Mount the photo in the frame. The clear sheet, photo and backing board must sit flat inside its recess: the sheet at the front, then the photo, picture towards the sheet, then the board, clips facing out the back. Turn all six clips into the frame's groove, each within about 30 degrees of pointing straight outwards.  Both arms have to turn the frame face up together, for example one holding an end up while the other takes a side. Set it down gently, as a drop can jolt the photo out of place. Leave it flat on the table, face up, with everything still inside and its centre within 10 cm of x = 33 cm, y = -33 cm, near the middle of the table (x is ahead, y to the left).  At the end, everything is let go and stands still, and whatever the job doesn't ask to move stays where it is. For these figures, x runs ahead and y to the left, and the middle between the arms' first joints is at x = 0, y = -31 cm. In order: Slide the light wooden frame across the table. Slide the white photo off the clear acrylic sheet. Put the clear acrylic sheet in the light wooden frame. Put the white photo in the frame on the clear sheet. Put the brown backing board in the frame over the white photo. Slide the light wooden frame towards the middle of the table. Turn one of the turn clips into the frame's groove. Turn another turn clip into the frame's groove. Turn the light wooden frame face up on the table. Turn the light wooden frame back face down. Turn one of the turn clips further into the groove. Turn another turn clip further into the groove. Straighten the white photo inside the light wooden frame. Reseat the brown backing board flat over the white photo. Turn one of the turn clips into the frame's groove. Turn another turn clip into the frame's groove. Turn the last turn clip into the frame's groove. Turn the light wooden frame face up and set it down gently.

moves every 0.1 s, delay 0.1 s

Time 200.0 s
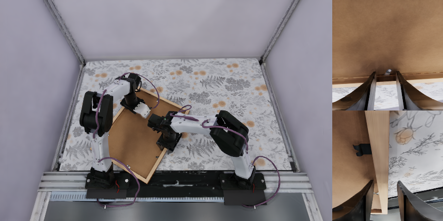C561 R497737326501600499586499450031 L447738389498600501442500419025

R500499500500499500464 L499503496498500500470
R500499501500499500476 L501503497499500499480
R501499500500499499486 L503501500500499498493
R501499500500499499486 L503500501500499498493
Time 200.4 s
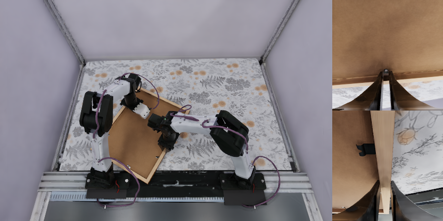C561 R497737327500600499586499450015 L447738388497600500441498419007

R501499499500499499486 L503500500500499498493
L503500501500492498493
R500499500 L503499500500485498493
L502498501500479498493
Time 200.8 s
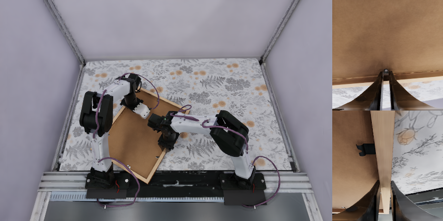C561 R497737327500600499586499450015 L447738388497600501443499418007

R499499501 L502498501500474498493
L502498501499479498493
R499499501 L502498501499485498493
R504498508500496500490 L500497501500487498493
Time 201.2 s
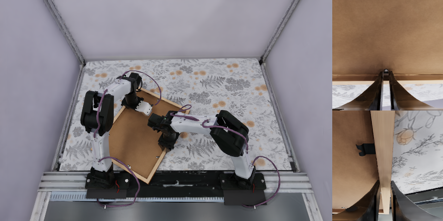C561 R497737327501600499587499450015 L447738388497600501458499409007

R510496515500493500490 L498496501500486498493
R516496525500487500490 L495496502500481498493
R520497533501482501490 L492496502499478498493
R520498541502480502490 L491497502499476498493
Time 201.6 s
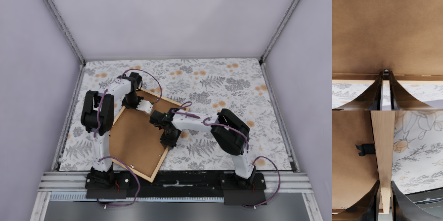C561 R502736331503600498590497457016 L447738388498600501467500406007

R518499545502478502490 L487497502499474498493
R509500535502482503490 L487497501499478499493
R506503537502481502490 L486497500499478499493
R505504538503482503490 L486497500498478499493
